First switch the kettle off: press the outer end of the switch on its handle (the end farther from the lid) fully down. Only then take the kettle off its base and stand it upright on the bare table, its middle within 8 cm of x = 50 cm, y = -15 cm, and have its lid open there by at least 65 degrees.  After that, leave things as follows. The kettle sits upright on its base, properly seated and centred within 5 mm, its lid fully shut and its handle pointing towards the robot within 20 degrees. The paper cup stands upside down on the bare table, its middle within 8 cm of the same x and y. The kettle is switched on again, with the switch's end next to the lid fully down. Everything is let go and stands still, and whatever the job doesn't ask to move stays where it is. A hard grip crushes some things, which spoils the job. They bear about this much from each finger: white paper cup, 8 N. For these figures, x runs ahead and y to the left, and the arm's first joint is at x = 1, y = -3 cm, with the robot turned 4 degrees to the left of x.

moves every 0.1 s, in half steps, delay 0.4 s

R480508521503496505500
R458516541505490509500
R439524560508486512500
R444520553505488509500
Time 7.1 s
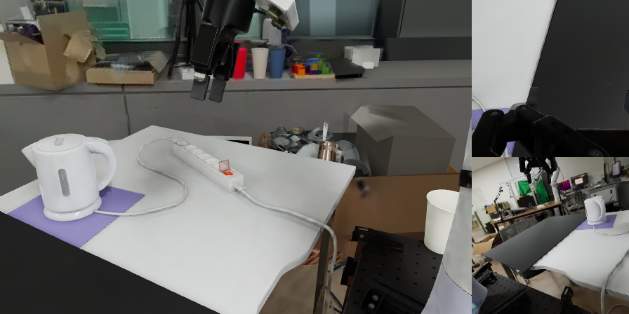C525 R486547400475594475477470407089e587448340

R437522560507488509500
R428520565506486511500
R420522573507484516500
R434516562506488511500
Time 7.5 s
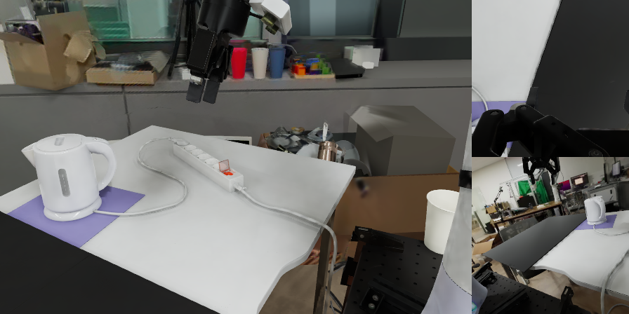C525 R482549404473593477482471406089e583448342

R434520566506488511500
R430520567508486512500
R422520576510484514500
R436516562508488512500
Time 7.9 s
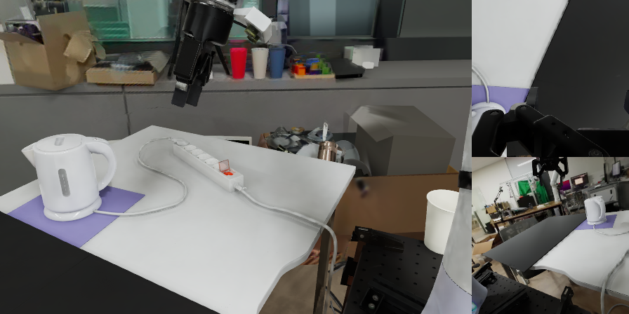C525 R474552411469593478489473404089e573447347

R434520566508486512500
R429520569510486514500
R422522578510484514500
R436518566508488512500
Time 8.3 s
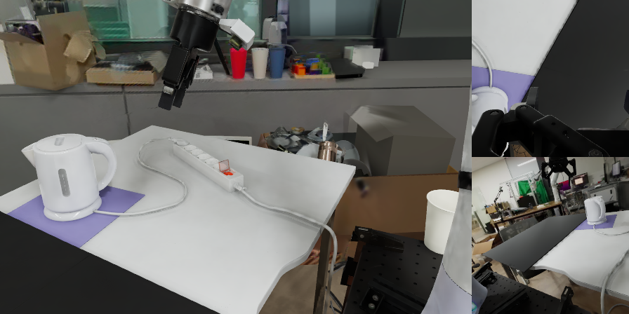C525 R467555419466591478497476403089e562448351

R435520568508488510500
R433520572510486512500
R425520578510484514500
R438516562506486511500
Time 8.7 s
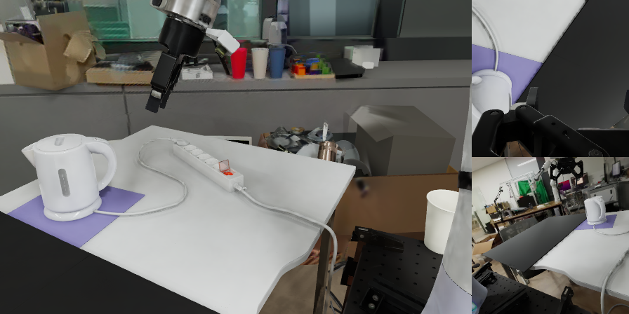C525 R459558426462590479503479402089e552450354

R436520562506486511500
R430520563506484513500
R423520570505482515500
R437516558504486513500
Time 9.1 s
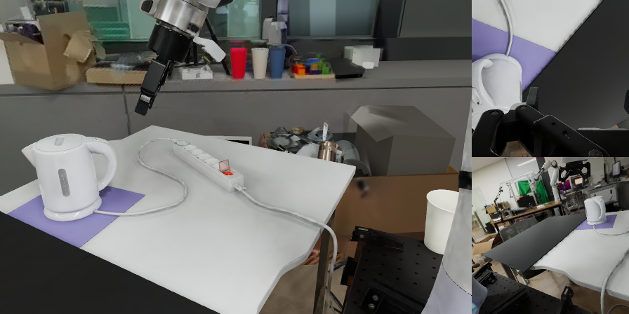C525 R450562436458589482510484402089e541455359

R434518562504484513500
R428518565505484515500
R423518568505482515500
R435514558504486513500
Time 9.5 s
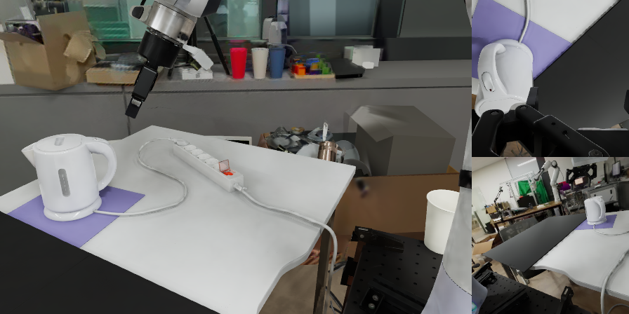C525 R443565444455588482517489402089e533461364

R440514553504486513500
R445510547504488513500
R448506542502488513500
R453504537502488511500
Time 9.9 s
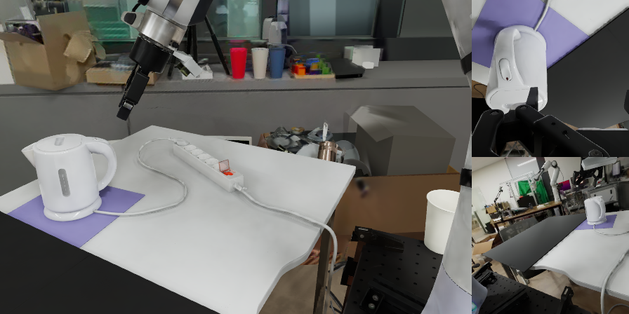C525 R435569451452586482524493403089e526468369

R458502533500490510500
R463500528501492508500
R467498525501492508500
R470498521501492508500
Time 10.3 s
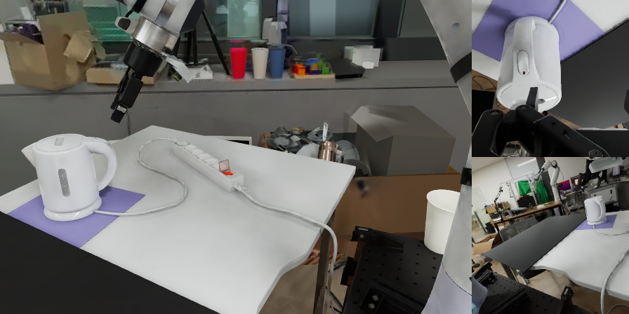C525 R429572457450585482528496404089e522474374

R470498519501492508500
R472498520500494510500
R475496516499494508500
R480494513499496508500
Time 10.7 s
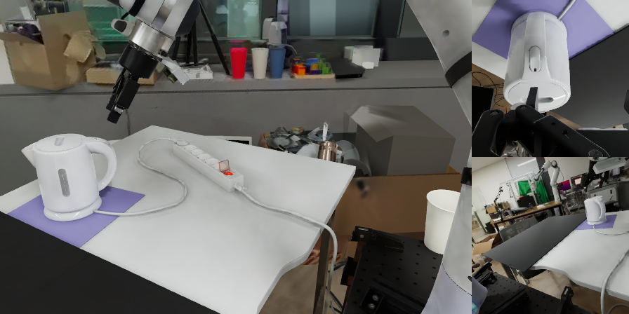C525 R426573461449584482531498405089e520478377

R484492509499496506500
R485492505499496506500
R487490504499496506500
R487492504499496506500
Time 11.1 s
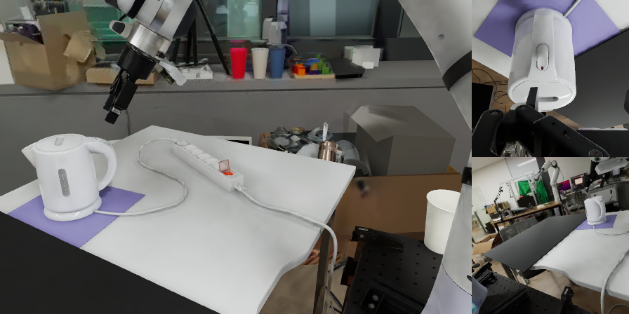C525 R424574462448584482532499405089e519480379

R489494504497498506500
R493496505
R497500504
hold
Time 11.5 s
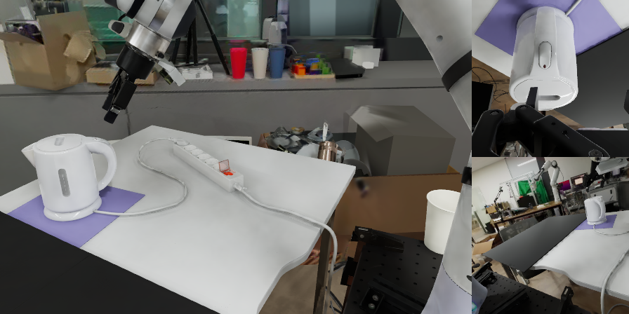C525 R423573463448583481533500406089e519481380

hold
hold
hold
hold
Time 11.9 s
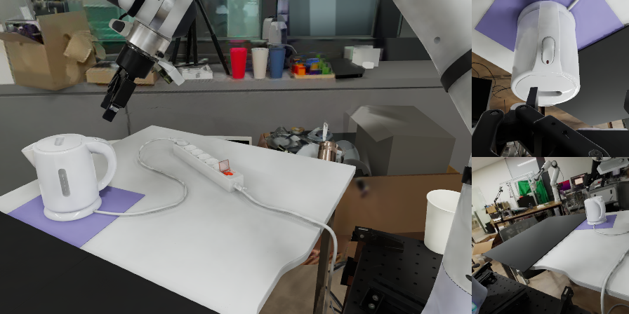C525 R422573464446582480534499406089e519482381

hold
R495528491502502498500
R491556482
R491558484503504496500
R493572483505506497500
R493570484507508497500
R495566485507508497500
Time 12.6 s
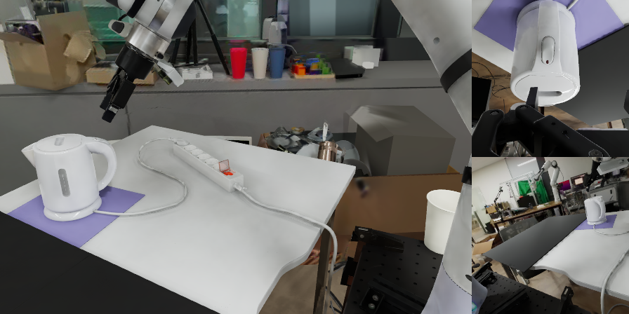C525 R421574463446582479534499406089e519483381

R498548487507506497500
R507540493507504497500
R513532498506504499500
R516530501506504499500
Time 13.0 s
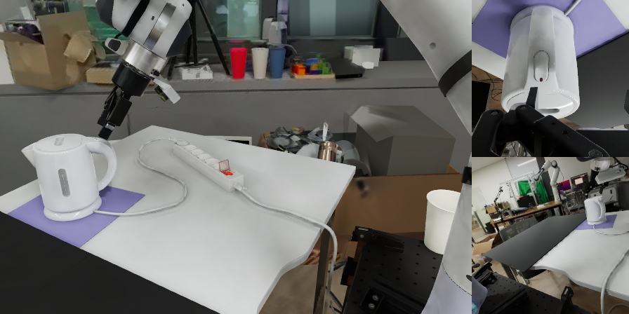C525 R419583460446582480533498406089e517486381

R516528501504504499500
R516526501
R518524501
R520528501
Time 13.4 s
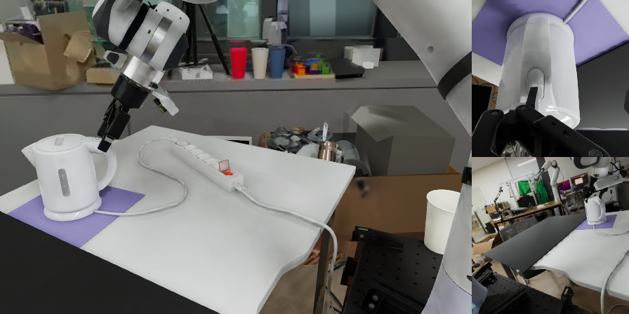C525 R419589459447583481532499405089e515488381

R522530502
R518528501
R514524498
R511520496
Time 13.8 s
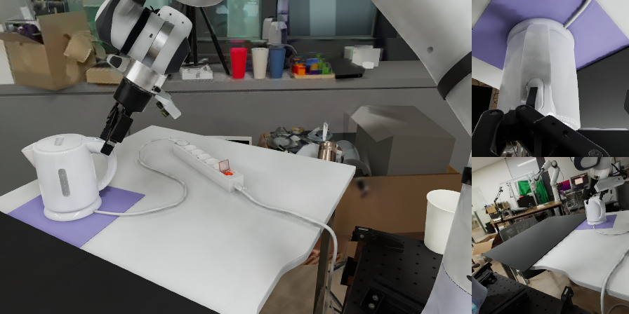C525 R420591460447582482531499405089e515488381

R507518495
R507518493
R507518493
R507516493
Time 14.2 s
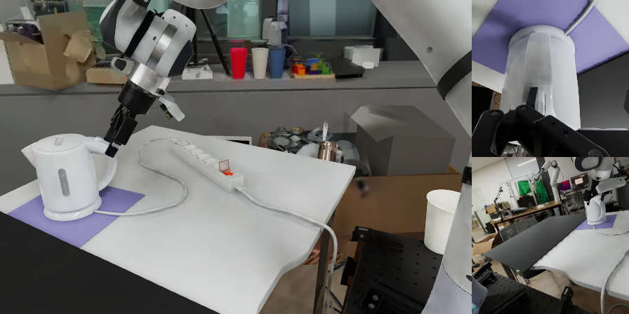C525 R422593461446582482531499405089e515488382

R506514489
R506512487
R504510487
R500504488
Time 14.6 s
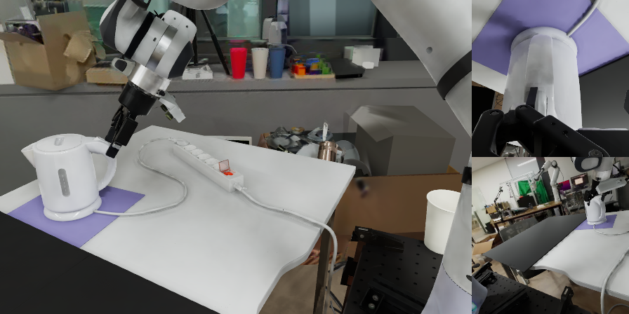C525 R422593461446583483530500405089e515488382

R496492497
R496490499
R498490500
R498490500
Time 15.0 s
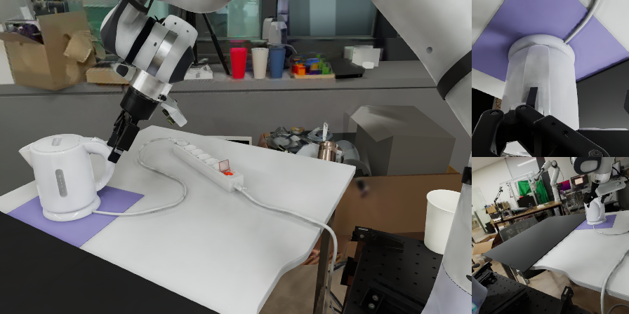C525 R423596460447583483530500405089e515488382

R498490502
R500490502
R500490502
R502492502
R502494502
R502496502
R504498503
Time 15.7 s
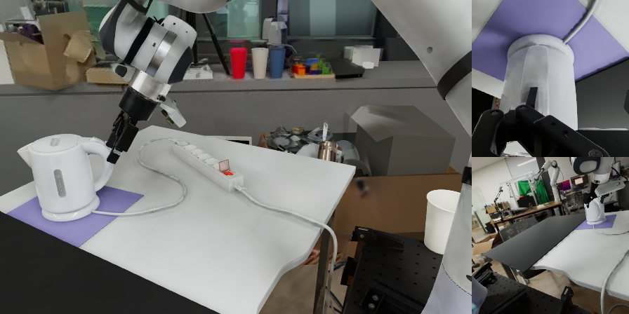C525 R423596460447583483530500405089e515488381

R504502503
R506504503
R506504503
R506504503
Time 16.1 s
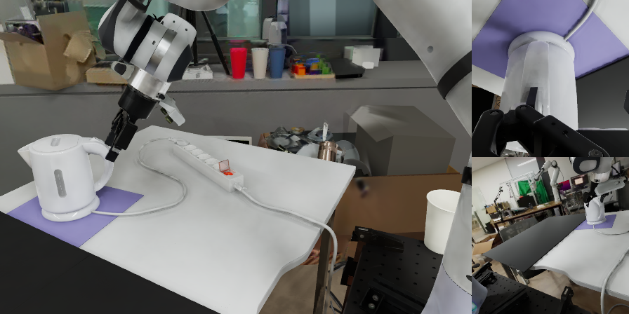C525 R422595460447583484530501405089e515488381

R504502503
hold
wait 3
R511486508
R522472516
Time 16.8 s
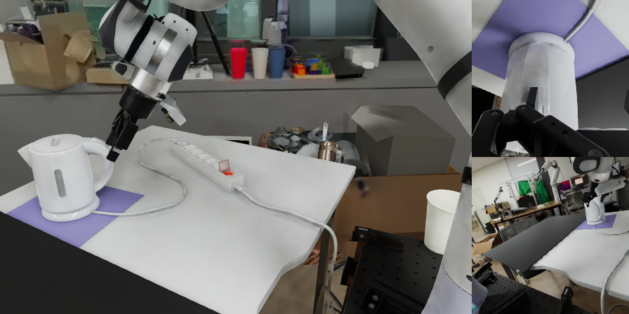C525 R423595460447583484530501405089e515488381

R498470534
R474472544
R460482544
R450504542
R449526538
R450538532
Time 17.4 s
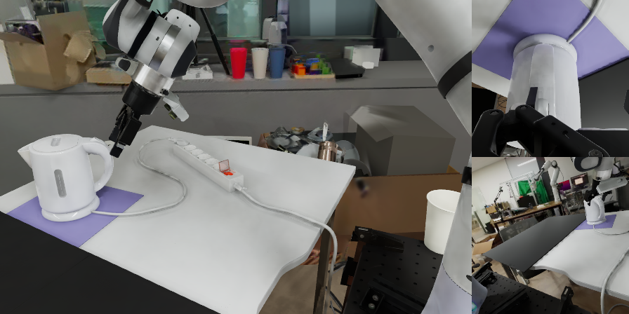C525 R424592462447583484530501405089e516487382

R459538527
R464534522
R470530519
R473524516
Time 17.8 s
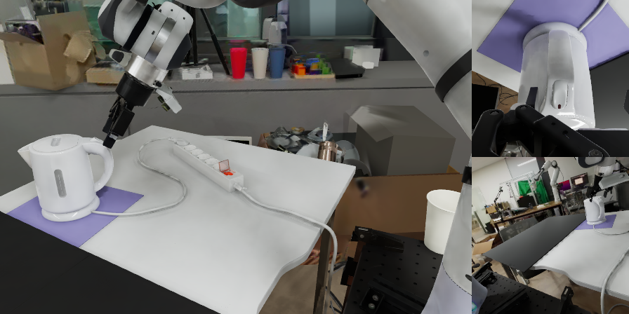C525 R420589466446583484530501405089e515490383

R475522514
R478522512
R478524512
R480522511
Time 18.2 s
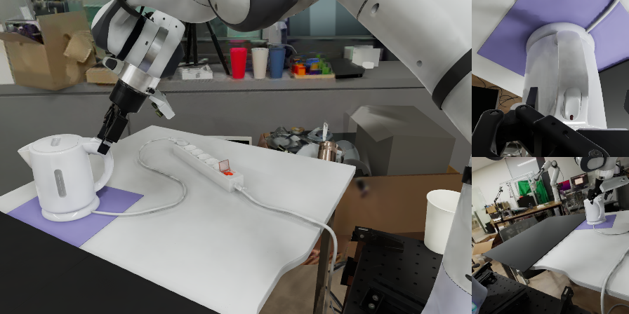C525 R416594467447583484530501405089e513497385

R482518511
R486512512
R487508514
R488506512
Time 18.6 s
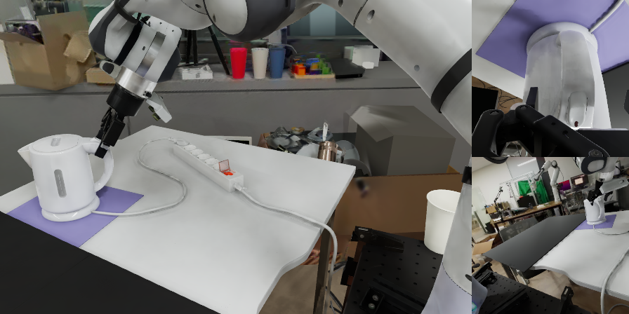C525 R413596467447583484530501405089e512500386

R490506512
R490506510
R492504509
R493500505
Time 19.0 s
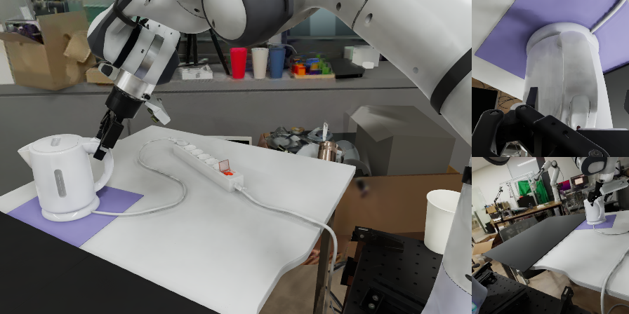C525 R413598467447583484530501405089e511501386

R496498501
R496498497
R499498496
hold
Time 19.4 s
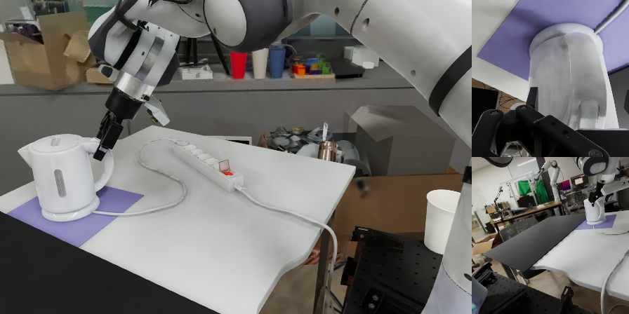C525 R412599469447583484530500405089e512504388

hold
hold
hold
hold
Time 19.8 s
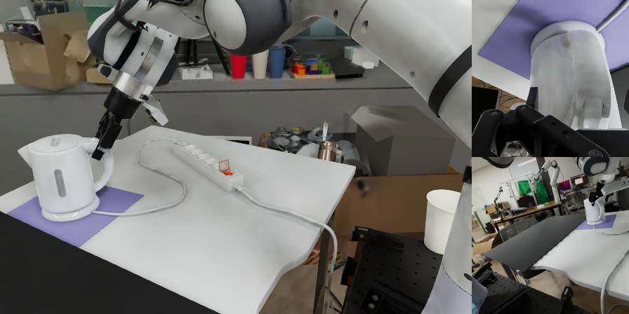C525 R411598469447583483530500405089e512505388

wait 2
R497498493500500500460
R492498488500502500460
R492498488500502500460
R495498493500502500460
R498498498500502500460
R502498500500502500460
R502498500502502500460
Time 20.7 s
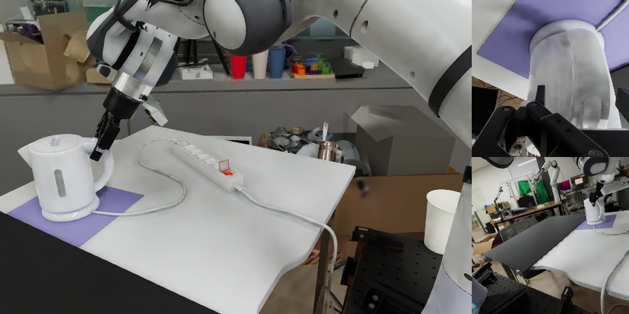C525 R411598469447583483530500405075e511505388

R502498500502502500464
R500498498500500500473
R500498498500500502481
R500470498500500502481
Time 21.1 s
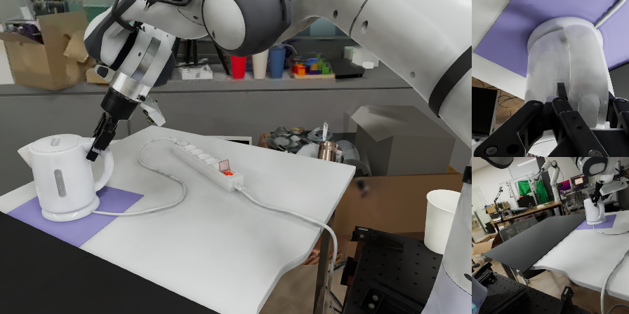C525 R410598468447583483530500405032e511505388

R500442498500500502481
R500414498
R502388498
R529392485
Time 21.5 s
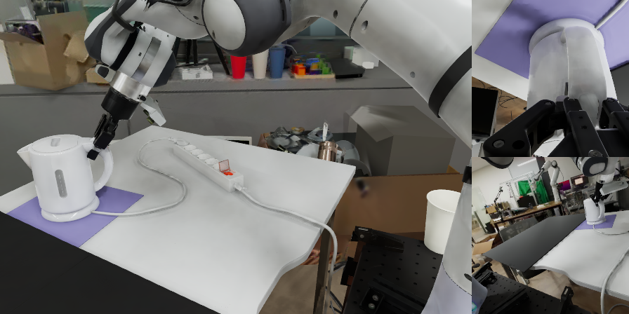C525 R410598468447583483530500405019e511504388

R558410471
R571434466
R584458460498496502490
R591472457
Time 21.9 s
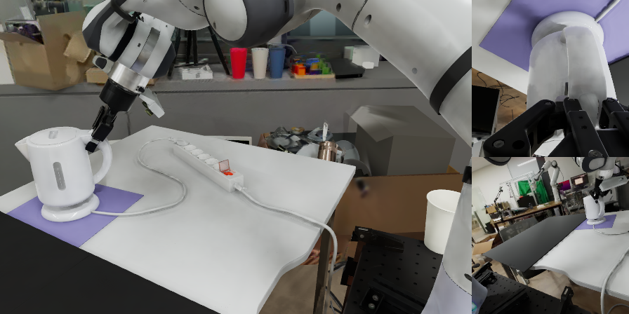C525 R410592468447583484530501405019e512501387

R597478456502494502490
R571476466503496505490
R569472465503498507490
R571470466503498507490
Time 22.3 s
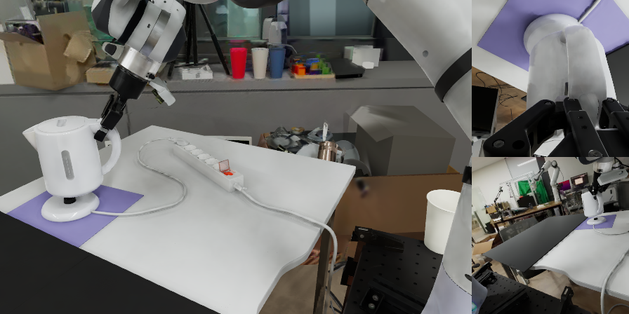C525 R419586465448584483530499404019e516490384

R579470463503498509490
R557468473503498509490
R561466474502500511490
R565466475502500511490
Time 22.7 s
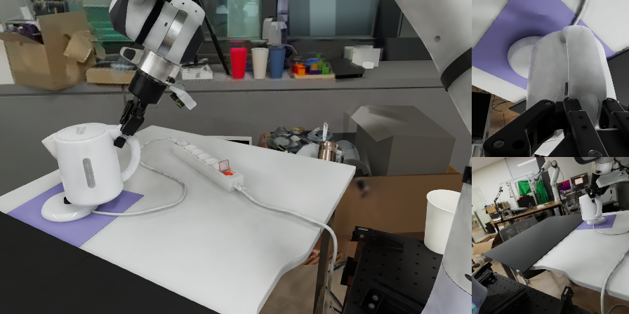C525 R431588460450584481532498405019e520481380

R576468473504500513490
R556466481504500513490
R558464480502500513490
R563464478502500513490
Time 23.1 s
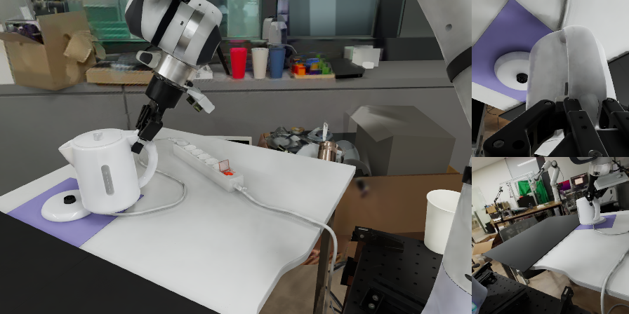C525 R442589455451585480533497406019e524475378

R571466476504500513490
R553464485504502513490
R556464483504502513490
R560464480504502513490
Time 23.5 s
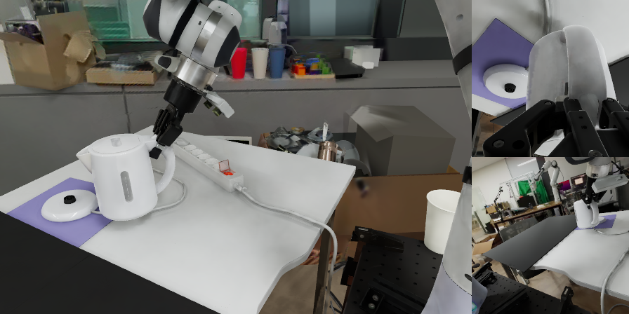C525 R452590450452585479535497406019e529469375

R571466478504500513490
R551464487504502513490
R555464485504502513490
R557464486504502513490
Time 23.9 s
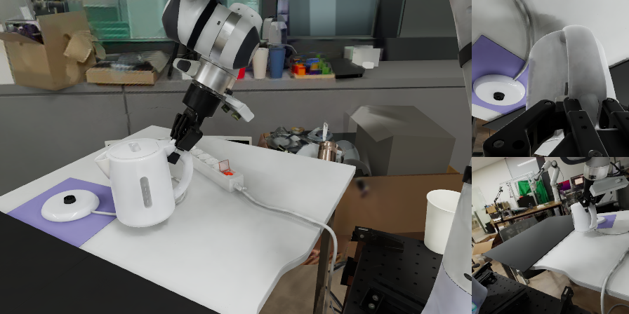C525 R463591446452585478536496407019e534465373

R568468481504500513490
R551466489504502513490
R553472489506502513490
R555476487506502511490
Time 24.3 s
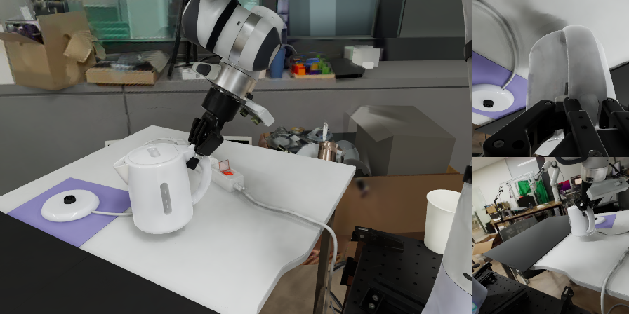C525 R473592442452585477537496407019e538462371

R557482488506500511490
R541494495506502511490
R522502504506502513490
R504506513506504513490
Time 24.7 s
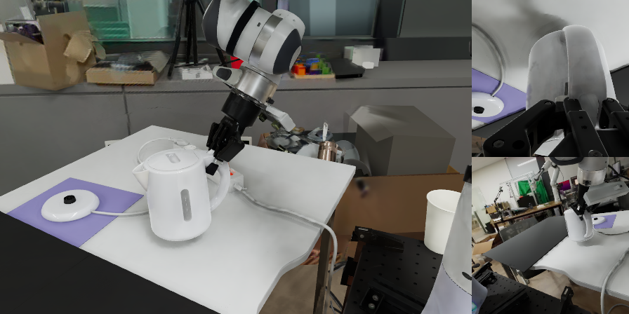C525 R484594437452584476538496407019e543458369

R495508519506504511490
R490504525505504509490
R487504528505504509490
R485502530505502509490
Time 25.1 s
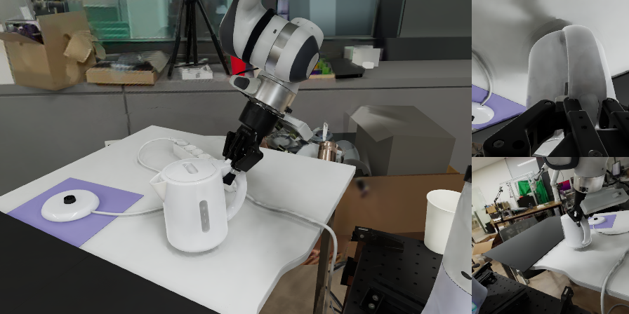C525 R492598433452584476539496408019e545457369

R482502531507502509490
R482502535507504509490
R479502537507504509490
R482504535507504509490
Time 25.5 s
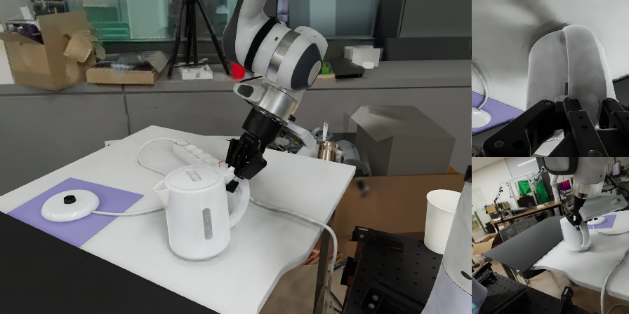C525 R493601431451584476539496408019e544458370

R484502536507504507490
R484502536505504507490
R484500536505504507490
R484498536505504507490
